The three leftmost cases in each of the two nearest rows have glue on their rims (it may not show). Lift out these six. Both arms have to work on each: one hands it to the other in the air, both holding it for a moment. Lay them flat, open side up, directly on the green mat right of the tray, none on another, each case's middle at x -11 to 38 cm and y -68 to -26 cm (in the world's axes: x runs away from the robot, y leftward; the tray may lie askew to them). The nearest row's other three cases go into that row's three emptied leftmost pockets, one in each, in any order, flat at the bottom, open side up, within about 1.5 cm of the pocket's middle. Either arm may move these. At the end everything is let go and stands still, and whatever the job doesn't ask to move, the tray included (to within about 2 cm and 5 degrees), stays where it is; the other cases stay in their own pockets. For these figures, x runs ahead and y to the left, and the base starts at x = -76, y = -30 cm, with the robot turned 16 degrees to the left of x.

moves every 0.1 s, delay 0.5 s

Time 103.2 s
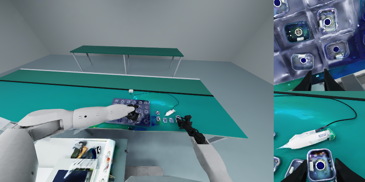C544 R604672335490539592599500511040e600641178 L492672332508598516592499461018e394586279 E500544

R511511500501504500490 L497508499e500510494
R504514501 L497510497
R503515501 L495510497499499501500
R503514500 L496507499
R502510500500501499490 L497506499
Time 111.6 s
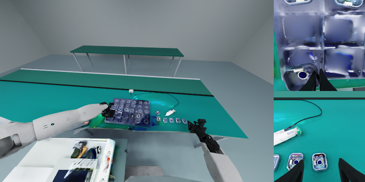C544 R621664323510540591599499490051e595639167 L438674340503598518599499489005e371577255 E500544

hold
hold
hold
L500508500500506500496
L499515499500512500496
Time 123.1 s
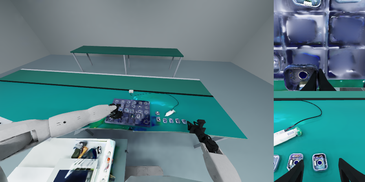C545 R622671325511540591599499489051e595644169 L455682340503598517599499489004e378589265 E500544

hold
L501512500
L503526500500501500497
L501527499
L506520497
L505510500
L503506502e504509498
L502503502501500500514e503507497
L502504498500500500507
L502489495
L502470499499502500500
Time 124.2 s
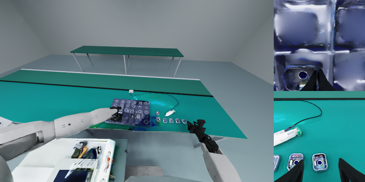C545 R622671325511540591599499489051e595644169 L455692339502599516599500488004e380592265 E500544

L518467500500504499500
L526471505502504499500
L528482501501503499500
L537490497500504499500
L540494497500504500500
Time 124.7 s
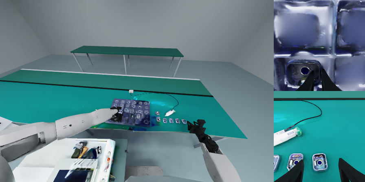C545 R622671325511540591599499489051e595644169 L455692339502599516599500488011e381594264 E500544

L541495497500505499500
L544495496500505498500
L541495497500504499500
L540495498500504499500e521501522
L542494498500504499500e522498524
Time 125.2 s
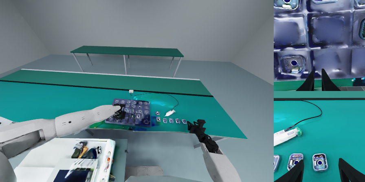C545 R622671325511540591599499489051e595644169 L465682340502598517599501483011e383592268 E500544

L541491501501504500500
L540490503501504499500
L540490503501504499500
L540492502501503500500
L539493500501504500500
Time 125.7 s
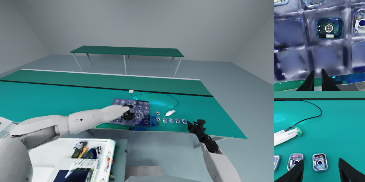C545 R622671325511540591599499489051e595644169 L483682336504599516597500476011e392595276 E500544

L542490504502504499500
L539492503502503500500
L534496500501503500500
L526494501501503500500
L516502503
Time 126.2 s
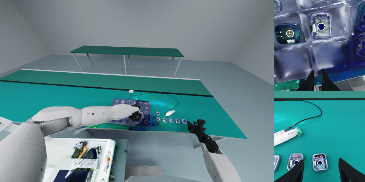C545 R622671325511540591599499489051e595644169 L501681334505599514595499470011e403592288 E500544

L507510501
L504512502500500500500e504519492
L505512498e503522490
L503513495
L501512495
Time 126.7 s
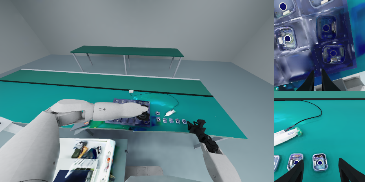C545 R622671325511540591599499489051e595644169 L517679334507599516594499465011e414590297 E500544

L504506500e503512495
L506505500e504514494
L506505500500501499500
L502507496
L502503497e502507496
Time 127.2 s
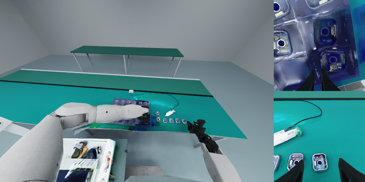C545 R622671325511540591599499489051e595644169 L517685335506599516594500465011e416596295 E500544

L502499500e501505497
hold
hold
hold
hold
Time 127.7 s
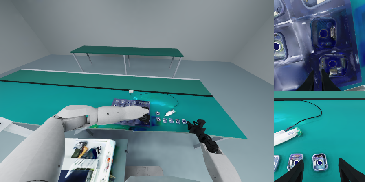C545 R622671325511540591599499489051e595644169 L518687335507598516594499465011e417599294 E500544

hold
hold
L502500500
L503501499500499501500
L503504499
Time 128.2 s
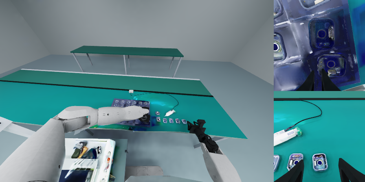C545 R622671325511540591599499489051e595644169 L519687335507598516593499465011e418600293 E500544

L503505499
L502501503
L501504502e500511492
L501506500e500515490
L500508496
L498511493
L499508498
L500505500e500510492
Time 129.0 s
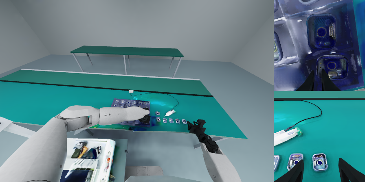C545 R622671325511540591599499489051e595644169 L519689335506599516594500465011e419601294 E500544

L502502500e500509493
L501503496
L499503496
hold
hold
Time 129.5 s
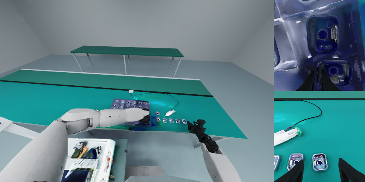C545 R622671325511540591599499489051e595644169 L519692335506599516594500465011e419604291 E500544

hold
L498499501501500500490
L496499502501500500490
L496498499
L496498496
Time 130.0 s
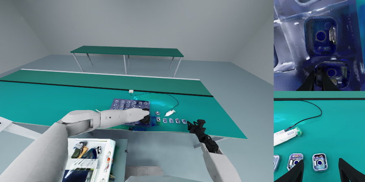C545 R622671325511540591599499489051e595644169 L520693335506599516594500465011e419606290 E500544

L497494498
L499490500
L500486502
L501482505
L496468505501498499497
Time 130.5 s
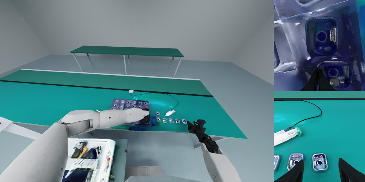C545 R622671325511540591599499489051e595644169 L519693335506598517594500465003e419606290 E500544

L492456504500496499497
L478460508501495499497e478455511
L467467514502494499497e470469498
L458481511502494500497
L471496504500496500497
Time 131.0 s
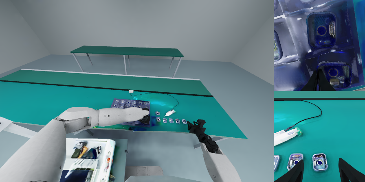C545 R622671325511540591599499489051e595644169 L519689334506599516594500465003e417600293 E500544

L473502497499497500497
L472498500500497500497
L465496501500496500497e472507475
L471498504500497500497e478509478
L470502501500496500497
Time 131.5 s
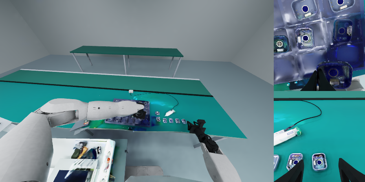C545 R622671325510540591599499489051e595644169 L506676338505598518596500472003e407587294 E500544

L466506495498496500497
L463500499499496499497e475506473
L471498502500497500497e482509477
L470501500500496501498
L468506494498497501497
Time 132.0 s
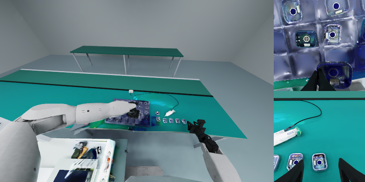C545 R622671325510540591599499489051e595644169 L493675339504598519597500477003e397587286 E500544

L469500498499497499497
L471498502500497500498e484499482
L478502502500497500498e490503485
L486509499
L490514494
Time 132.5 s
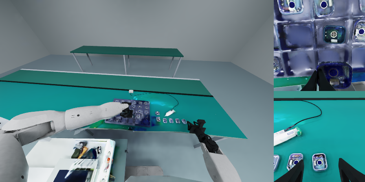C545 R622671325511540591599499489051e595644169 L478676339503598518598500482003e388589277 E500544

L490510498499499500498
L491505501
L492504501500498500498
L492504501
L493505500
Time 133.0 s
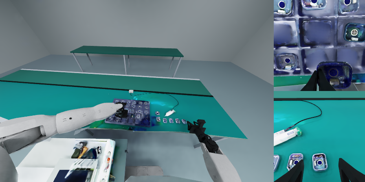C545 R622671325511540591599499489051e595644169 L468677340503598518599499486003e383589271 E500544

L493505501
L495502501
L497501500e499504496
Le499503496
L498501498
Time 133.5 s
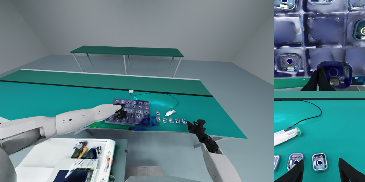C545 R622671325511540591599499489051e595644169 L465680340503598517599499487003e382589270 E500544

L498501498
hold
hold
hold
hold
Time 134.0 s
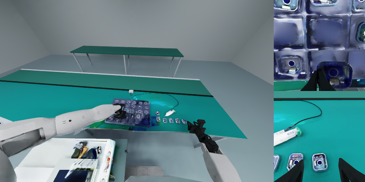C545 R622671325511540591599499489051e595644169 L464681340504598518599499487003e382590268 E500544

L502513498500499500498
L503527495
L503528495
L507520493
L506510499e505511498
L503506502e504509497
L502505501501500500514
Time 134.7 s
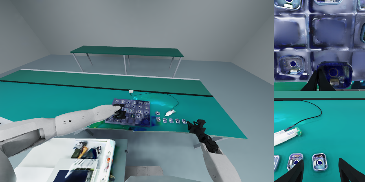C545 R622671325511540591599499489051e595644169 L463684341503598518599500489003e382591268 E500544

L502506494499500500507
L504491497499500500505
L504477500
L504462497
L502451497
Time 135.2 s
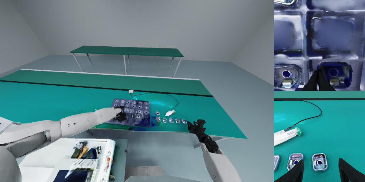C545 R622671325510540591599499489051e595644169 L463691340502598519599500489004e384596267 E500544

L498451491
L497455486
L498465484
L498467488e487463503
L500471497e492474502
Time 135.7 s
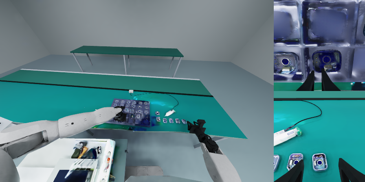C545 R622671325511540591599499489051e595644169 L465684337502599516599500489011e382593267 E500544

L501479503e495486500
L501490504
L501498500
L501501497
hold
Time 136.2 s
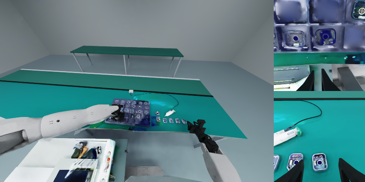C545 R622671325511540591599499489051e595644169 L463670330502599515599500488011e376582266 E500544

hold
hold
hold
hold
hold
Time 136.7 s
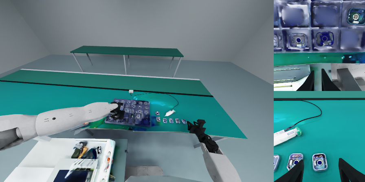C545 R622671325510540591599499489051e595644169 L463665332502598517599500489011e375578267 E500544

hold
hold
hold
hold
hold
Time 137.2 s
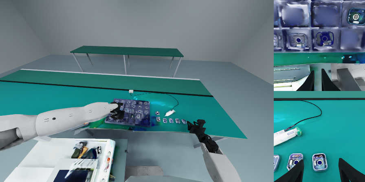C545 R622671325510540591599499489051e595644169 L463665332502598518599500489011e375578267 E500544

hold
hold
hold
hold
hold
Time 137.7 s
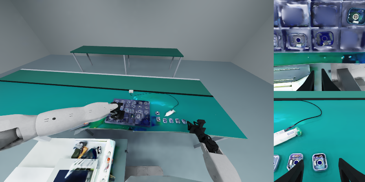C545 R622671325510540591599499489051e595644169 L463665331502598518599500489011e375578267 E500544

done
